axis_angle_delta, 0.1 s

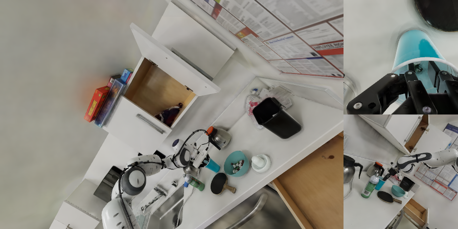R 677 204 92, 17 21 -96, -77 64 0, 25. Camera 106 -659 637, 66 74 -9, 38 -43 -82

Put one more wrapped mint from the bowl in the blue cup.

position: 0.0 0.0 1.6; rotation: 0.53 0.56 -0.63 0.1; gripper: 2.5
